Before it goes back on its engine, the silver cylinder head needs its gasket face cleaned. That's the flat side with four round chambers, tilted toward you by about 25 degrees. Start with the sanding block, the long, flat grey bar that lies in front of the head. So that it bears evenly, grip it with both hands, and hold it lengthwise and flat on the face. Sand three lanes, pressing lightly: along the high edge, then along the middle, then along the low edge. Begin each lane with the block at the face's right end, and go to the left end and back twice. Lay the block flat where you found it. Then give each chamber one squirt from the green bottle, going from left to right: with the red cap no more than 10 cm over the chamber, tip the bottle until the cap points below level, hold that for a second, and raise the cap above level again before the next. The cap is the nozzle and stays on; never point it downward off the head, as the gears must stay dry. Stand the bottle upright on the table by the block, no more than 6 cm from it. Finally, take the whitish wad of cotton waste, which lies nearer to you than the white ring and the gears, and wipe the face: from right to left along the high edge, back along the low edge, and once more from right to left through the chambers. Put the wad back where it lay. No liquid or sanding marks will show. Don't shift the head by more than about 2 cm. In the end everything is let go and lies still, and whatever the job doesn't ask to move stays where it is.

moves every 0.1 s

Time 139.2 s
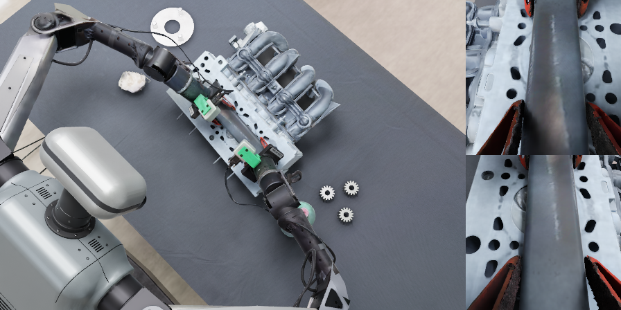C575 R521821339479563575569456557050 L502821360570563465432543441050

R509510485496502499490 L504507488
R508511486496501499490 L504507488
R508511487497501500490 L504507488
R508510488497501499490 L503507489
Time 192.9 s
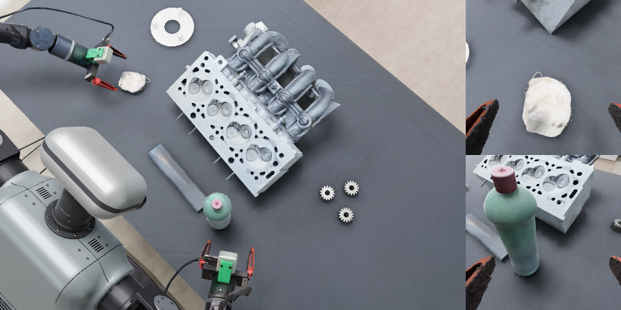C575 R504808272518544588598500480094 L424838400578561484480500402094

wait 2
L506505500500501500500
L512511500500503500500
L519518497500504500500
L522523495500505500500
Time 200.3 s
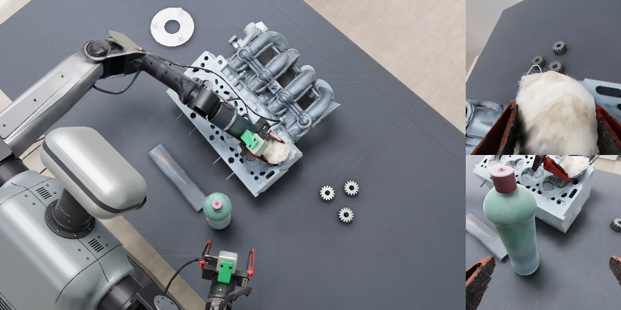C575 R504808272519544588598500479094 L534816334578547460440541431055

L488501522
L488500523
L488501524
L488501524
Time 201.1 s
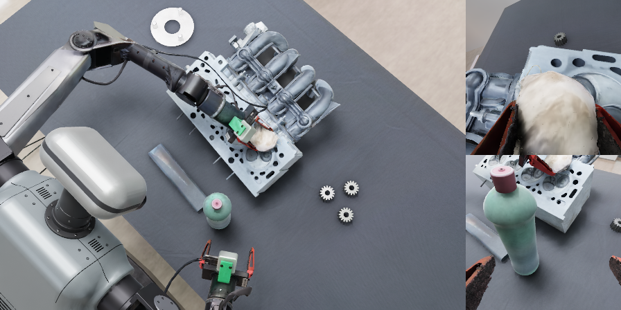C575 R504808272519544588598500479094 L527816342578547459440541432055

L487501525
L487501525
L487501525502498500490
L487501526502497500490
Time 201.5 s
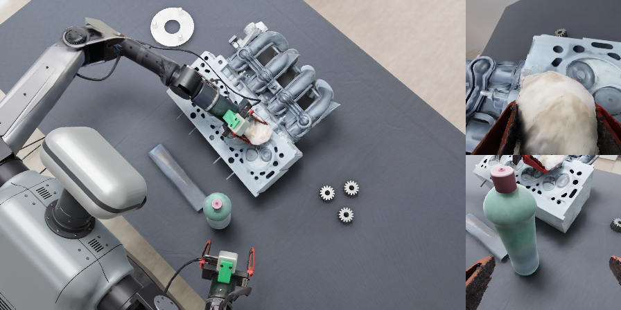C575 R504808272519544588598500479094 L523816347579546459440541432055

L486502525501497501490
L486502524
L486502524
L485502524
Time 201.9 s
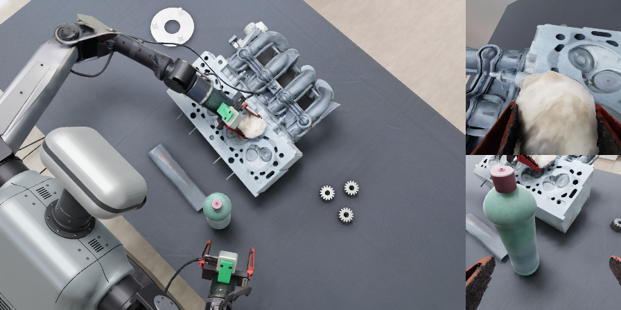C575 R504808272519544588598500479094 L519816351579546459440541431055

L485502524502498500490
L485502524
L485503523
L485503523
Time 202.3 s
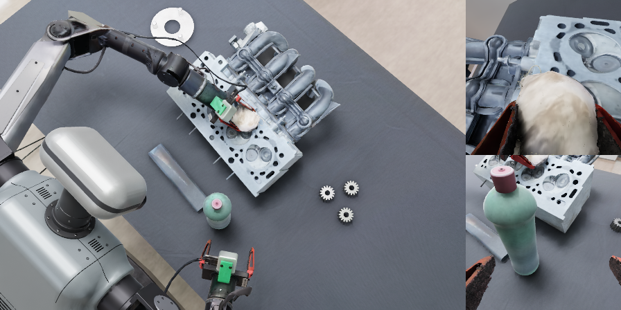C575 R504808272519544588598500479094 L515816356579546459440542432055

L485503523
L485502523
L485502523
L484503523502498500490
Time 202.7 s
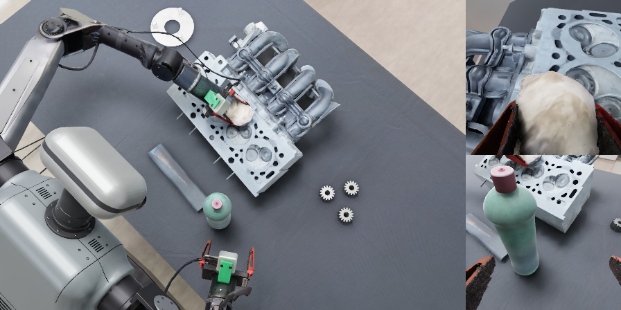C575 R504808272519544588598500479094 L512816360579546459440543432055

L484503523502498500490
L484503523
L484502523
L484502523
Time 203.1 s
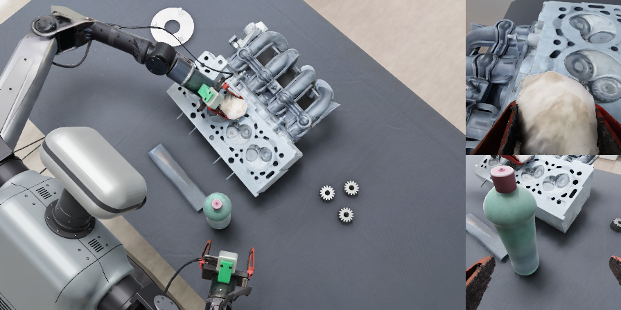C575 R504808272519544588598500479094 L508817364579545460441543432055

L484503523
L484503522
L484503523502498501490
L484503523502498501490
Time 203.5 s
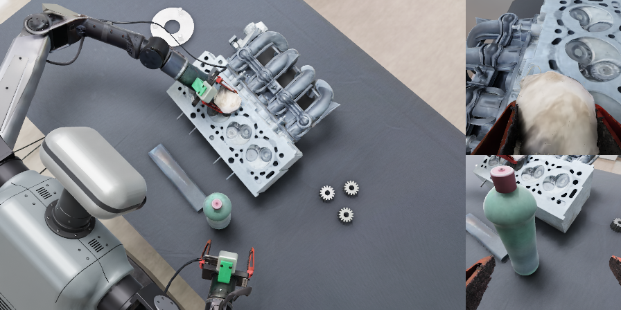C575 R504808272519544588598500479094 L504817369580545460441544432055

L484502523
L484502523
L485502523
L485502523
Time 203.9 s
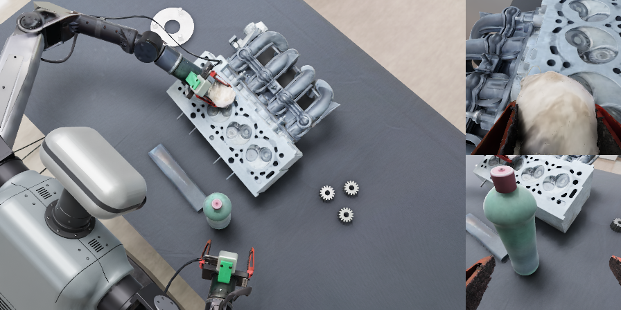C575 R504808272519544588598500479094 L500817374580545460441544432055

L485502523
L484502524
L484501525
L485501525501497501490
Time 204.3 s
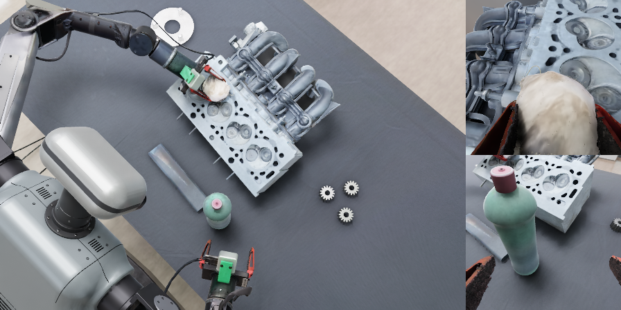C575 R504808272519544588598500479094 L496817378579545460441544432055

L485501525501497500490
L485501525502498500490
L484501524502497501490
L484501524501497501490
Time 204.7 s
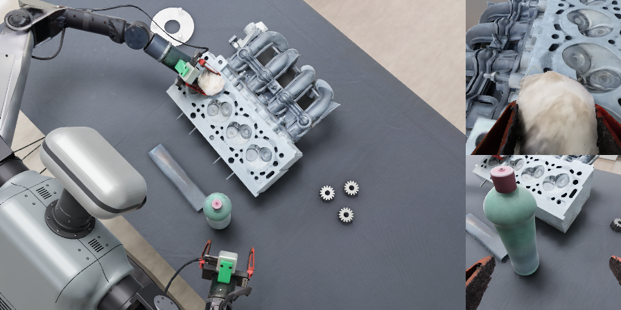C575 R504808272519544588598500479094 L492817383580545460441544432055

L484500525
L484503518501497501490
L483505510502497501490
L482507503
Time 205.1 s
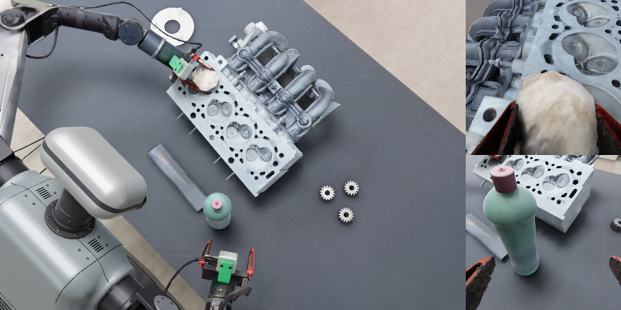C575 R504808272519544588598500479094 L488818386580545461442545432055

L482509499
L482510496500499502490
L482510495
L482511494
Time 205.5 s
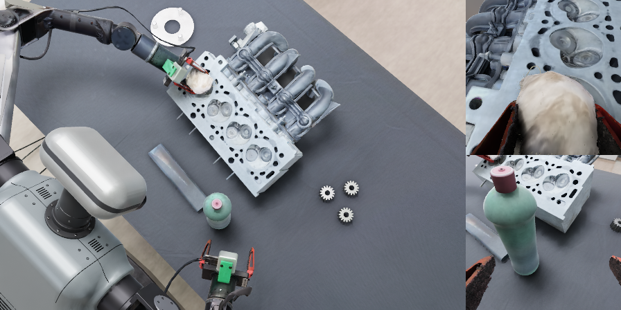C575 R504808272519544588598500479094 L484820384581546463443545431055

L486509496499500502490
L486510495
L485510492
L482512491
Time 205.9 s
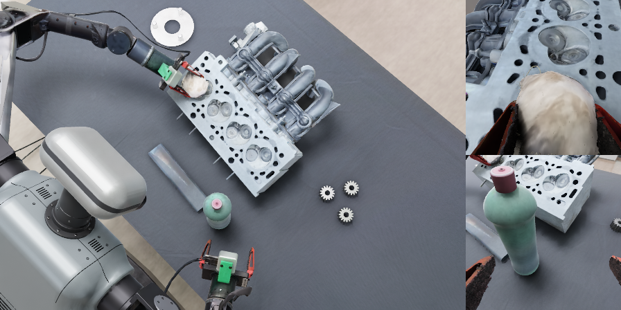C575 R504808272519544588598500479094 L481822382581546463443544431055

L482513490499501503490
L482513490499501503490
L482513490499500503490
L482513489499500503490
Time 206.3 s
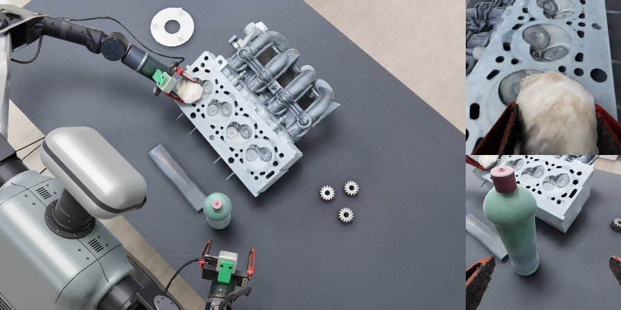C575 R504808272519544588598500479094 L477824378581546463443543430055

L485511492
L493508491
L501506489
L502505488
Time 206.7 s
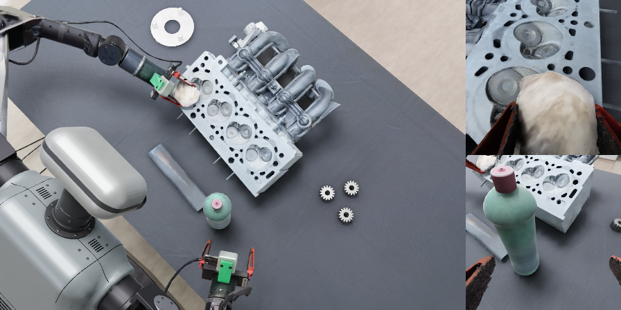C575 R504808272519544588598500479094 L475826377580547464443542429055

L505504484
L509504480500503501490
L512503476500504500490
L515503471500504500490
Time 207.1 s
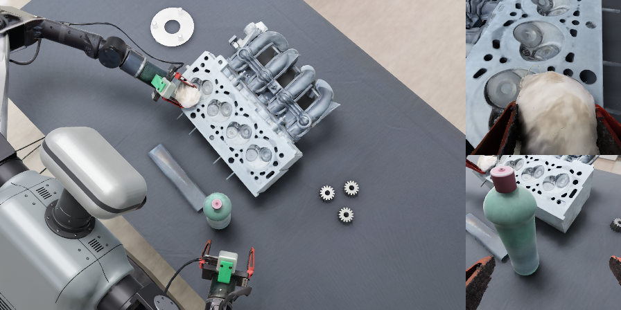C575 R504808272519544588598500479094 L477825376580548466444542428055

L516502469499504500490
L515502468499505499490
L514503471499505500490
L513504473499504500490
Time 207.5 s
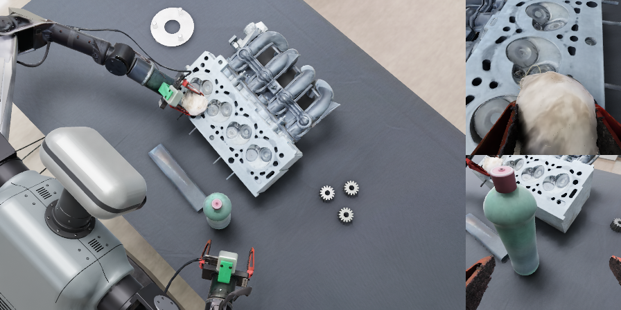C575 R504808272519544588598500479094 L481825371580548465444543429055

L511503474499503501490
L510503475499503501490
L510503476500503501490
L509503478
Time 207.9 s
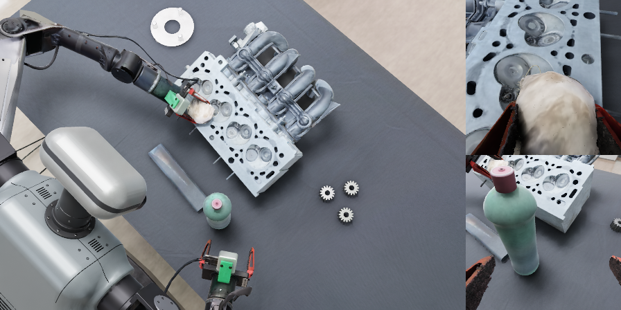C575 R504808272519544588598500479094 L486825364580548464443542429055

L510502479
L510502479
L510502480
L509502480
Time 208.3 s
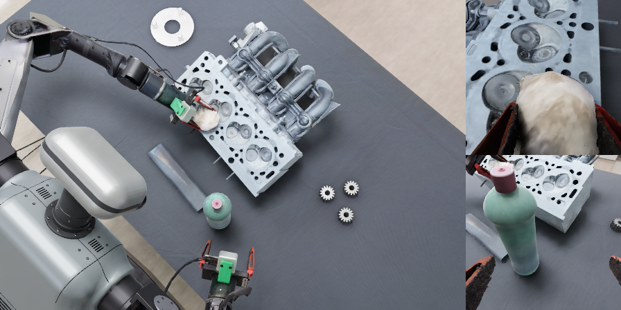C575 R504808272519544588598500479094 L490826359580548463443542430055

L509502481
L510502481
L510502481
L510502481
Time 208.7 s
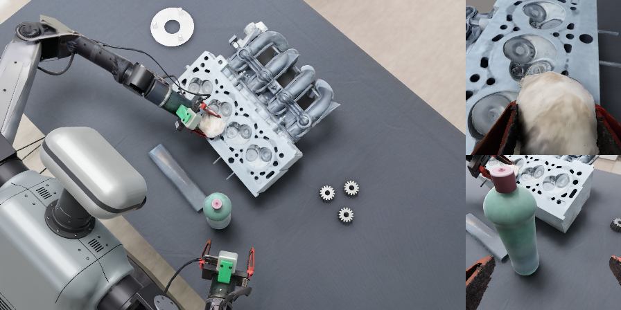C575 R504808272519544588598500479094 L494826354580548463442542430055

L509501482
L509501482
L509501482
L510501482
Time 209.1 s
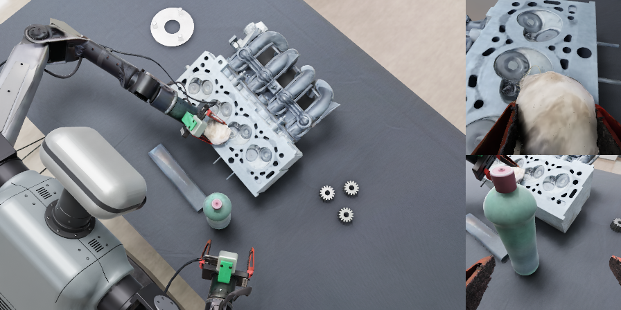C575 R504808272519544588598500479094 L497826349579548463442542430055

L510501482
L510501483
L509500484
L510500485
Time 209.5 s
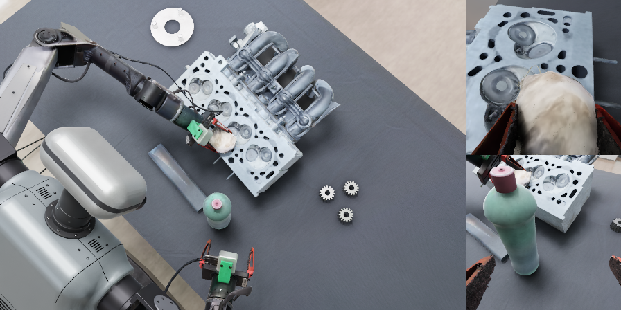C575 R504808272519544588598500479094 L500826344579548462441542431055

L510500486
L510500487
L510500487
L510500487
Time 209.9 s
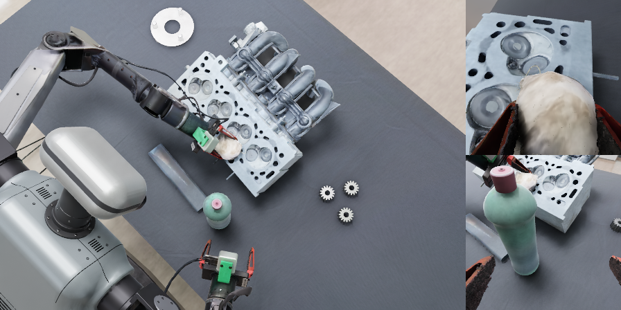C575 R504808272519544588598500479094 L504826338579548462441541431055

L510500487
L511500487
L511500487
L511500487
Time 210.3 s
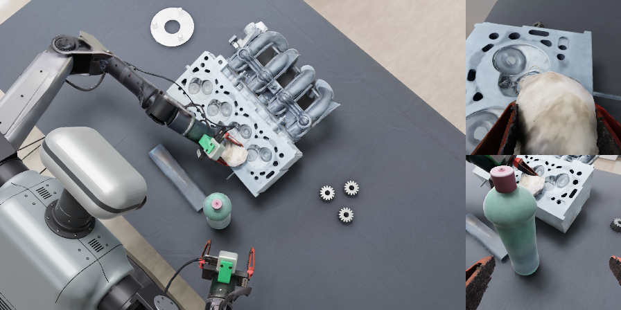C575 R504808272519544588598500479094 L508826334579548462441541431055

L510500488
L510500488
L510500488
L510500488
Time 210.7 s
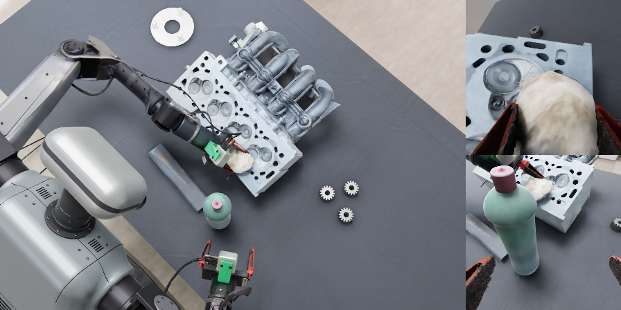C575 R504808272519544588598500479094 L512826329579548461441541431055

L510500487
L511500488
L511500488
L510500488
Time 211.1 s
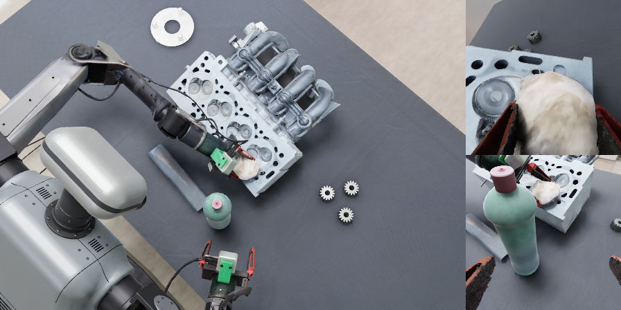C575 R504808272519544588598500479094 L516826324579548461441541431055

L510500488
L510500488
L511500488
L510500488
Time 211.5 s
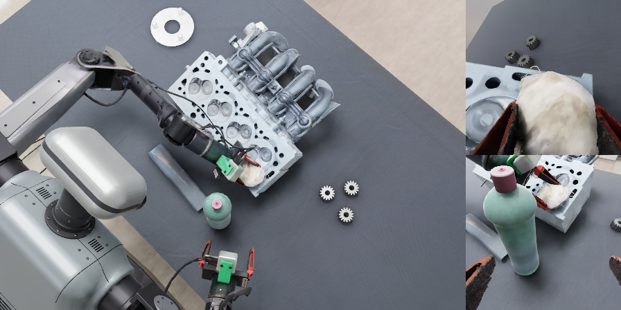C575 R504808272519544588598500479094 L520826319579548461441541431055

L510497496
L511495505
L512492510
L513491514
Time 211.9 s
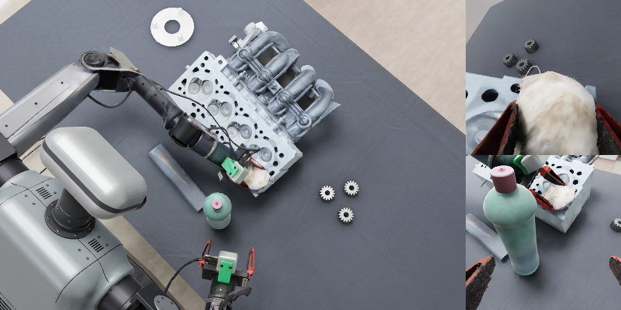C575 R504808272519544588598500479094 L523825318578548459439539431055

L514490518
L514490519
L513491521502498499490
L512491522502498499490
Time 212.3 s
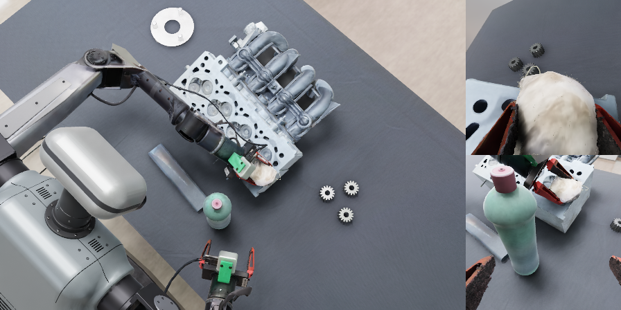C575 R504808272519544588598500479094 L527823320578547458439539431055

L504494523503498499490
L497495524503498499490
L495497521
L493498522
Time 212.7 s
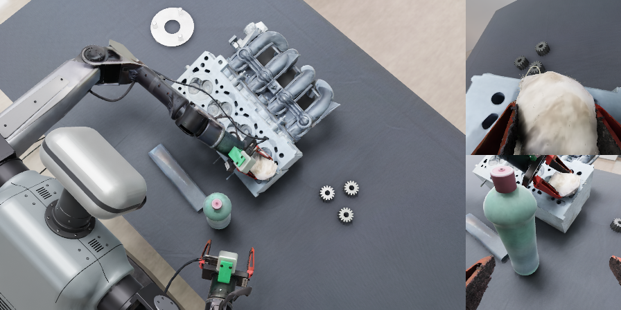C575 R504808272519544588598500479094 L527821324578547459440540431055

L491499523
L490499525
L489499525
L489499525
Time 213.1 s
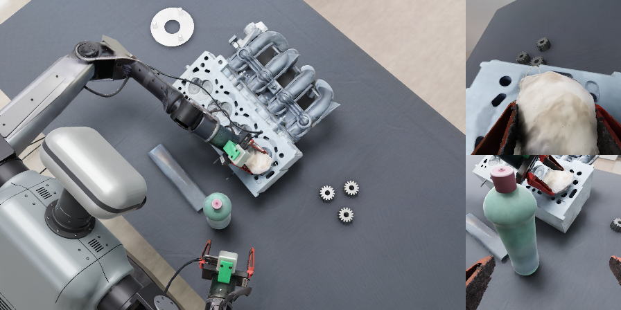C575 R504808272519544588598500479094 L523821328578547459440541431055

L489499525
L489500525
L489500525
L489500526
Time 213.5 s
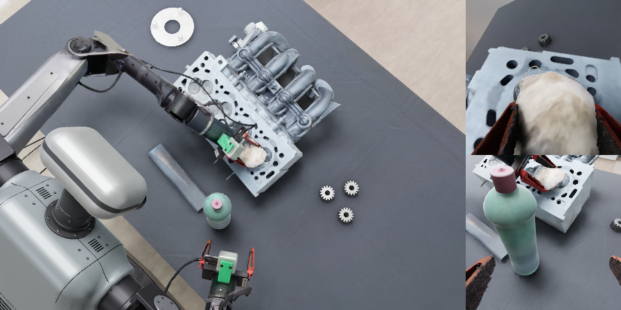C575 R504808272519544588598500479094 L520821333578546459440541431055

L489499526502498501490
L488500526502497501490
L488500526502497501490
L488499525
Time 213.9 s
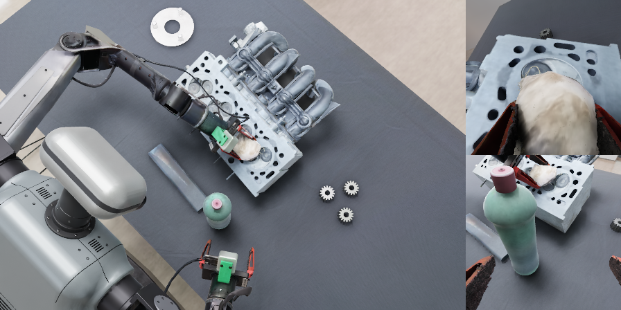C575 R504808272519544588598500479094 L516821337578547459440541431055

L489499525
L488500525
L488500525
L488500526
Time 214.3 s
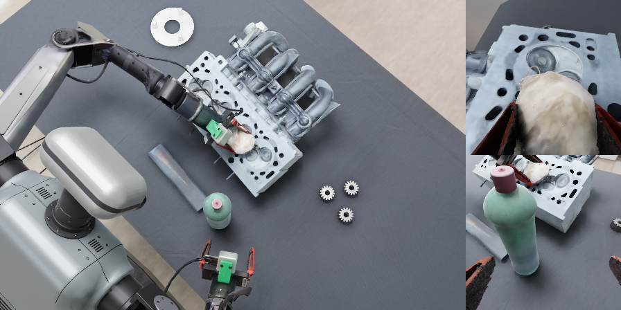C575 R504808272519544588598500479094 L512821342578547459440541431055

L488499525
L488499525
L488499526
L488500525
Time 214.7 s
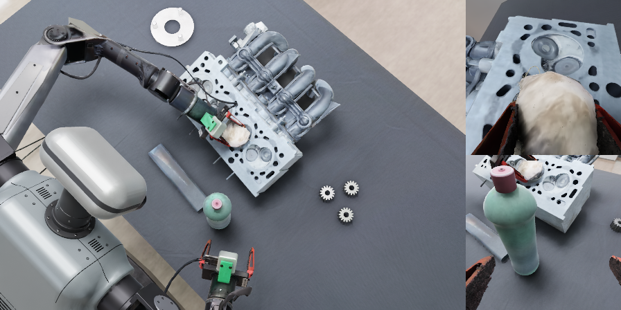C575 R504808272519544588598500479094 L509821346578547459440541431055

L487500525
L487500525
L487500525
L487500525
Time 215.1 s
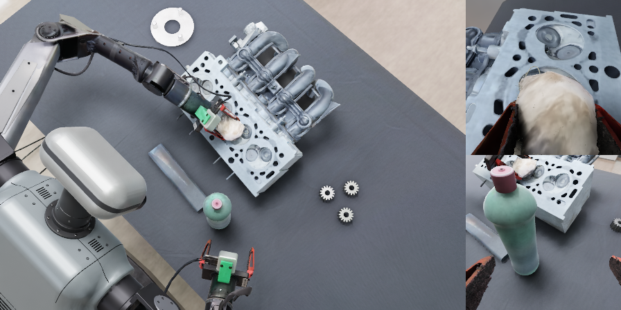C575 R504808272519544588598500479094 L506821351578547459440541431055

L487499525
L487500525
L487500525
L486500525
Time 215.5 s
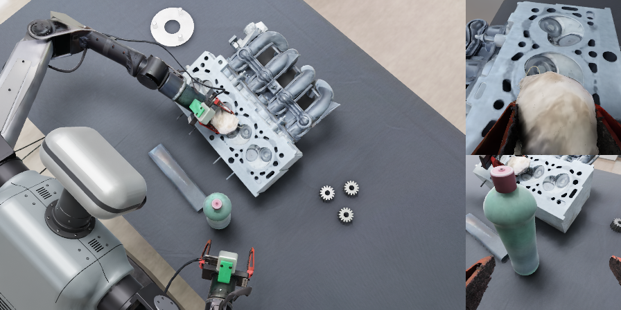C575 R504808272519544588598500479094 L501821356578547459440541431055

L486499525
L487499525
L487500525
L487500525
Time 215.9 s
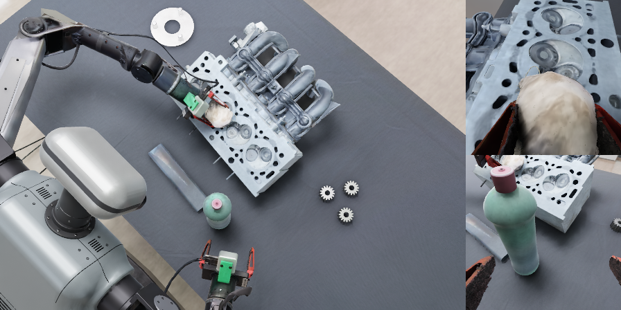C575 R504808272519544588598500479094 L498821361578547459440541431055

L487499525
L487499525
L487499526
L487499526
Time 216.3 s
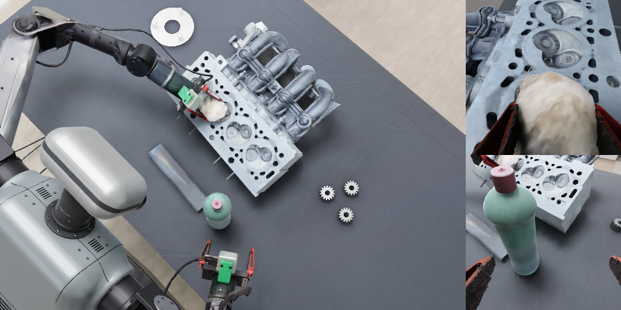C575 R504808272519544588598500479094 L494821365578547459439541431054

L487499526
L487499526
L486500525
L486500525
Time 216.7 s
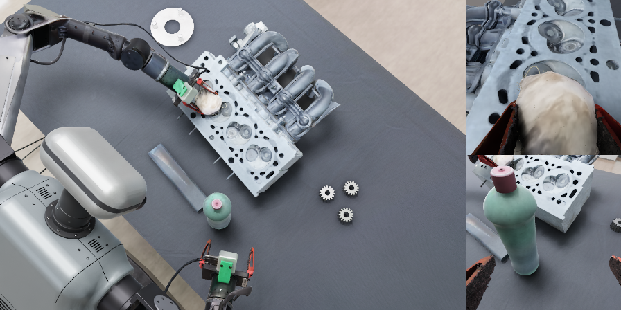C575 R504808272519544588598500479094 L490821370578547459440541431054

L486500525
L486500525
L485499525
L485499525
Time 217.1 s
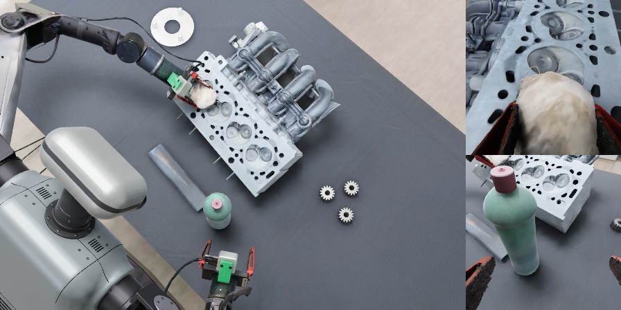C575 R504808272519544588598500479094 L487821375578547459440541431054

L485499525
L486499525
L486499524
L488487520
